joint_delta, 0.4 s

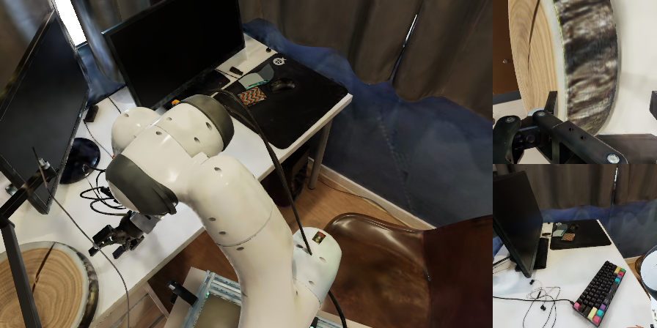R joints 78 34 -9 -130 97 117 110, 542 -3 62, 50 74 -46, -26 -38 -89, 88. Camera 0 207 1044, 22 -55 -81, -93 -36 -1

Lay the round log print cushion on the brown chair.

R535530530530549537494499
